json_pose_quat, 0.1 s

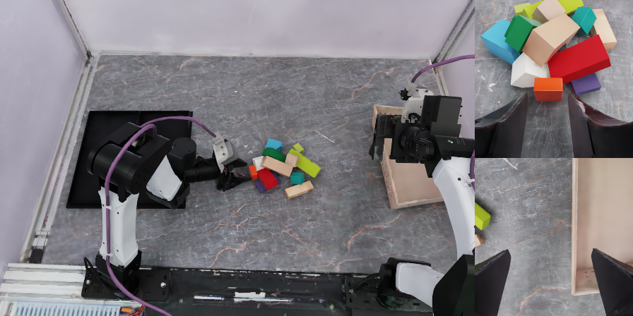R 299 -305 171, 65 8 -75, 5 -100 -7, 84. L 300 32 38, 28 -94 -19, -96 -28 1, 38. Camera -184 24 955, 50 3 -87, 4 -100 -1
{"right": {"position": [0.299, -0.305, 0.171], "rotation": [0.041, -0.936, -0.010, -0.348], "gripper": 0.084}, "left": {"position": [0.300, 0.032, 0.038], "rotation": [0.384, 0.620, -0.459, 0.507], "gripper": 0.038}}

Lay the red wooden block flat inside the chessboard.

{"right": {"position": [0.299, -0.305, 0.170], "rotation": [0.041, -0.937, -0.010, -0.347]}, "left": {"position": [0.303, 0.027, 0.033], "rotation": [0.383, 0.621, -0.456, 0.510]}}
